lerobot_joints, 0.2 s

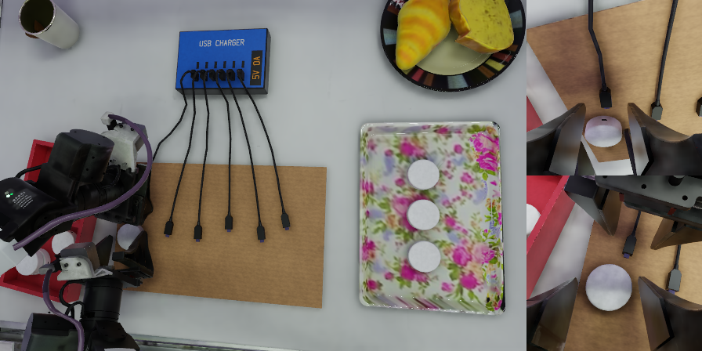R joints 76 134 91 -3 61 41, 258 177 37, 92 13 -37, 14 -99 1, 65. L joints -25 106 73 -43 -3 -12, 323 154 39, 22 -6 -97, -22 -98 1, 43. Camera 300 -206 705, 11 19 -98, 2 -98 -19
{"right_j1.pos": 76.1, "right_j2.pos": 134.4, "right_j3.pos": 91.3, "right_j4.pos": -2.9, "right_j5.pos": 60.5, "right_j6.pos": 41.4, "right_grip.pos": 74, "left_j1.pos": -25.3, "left_j2.pos": 106.3, "left_j3.pos": 72.9, "left_j4.pos": -43.1, "left_j5.pos": -3.1, "left_j6.pos": -12.3, "left_grip.pos": 49}

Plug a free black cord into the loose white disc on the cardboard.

{"right_j1.pos": 75.6, "right_j2.pos": 135.1, "right_j3.pos": 90.3, "right_j4.pos": -0.7, "right_j5.pos": 58.6, "right_j6.pos": 39.7, "right_grip.pos": 74, "left_j1.pos": -25.0, "left_j2.pos": 109.3, "left_j3.pos": 73.1, "left_j4.pos": -42.4, "left_j5.pos": -3.0, "left_j6.pos": -12.1, "left_grip.pos": 49}
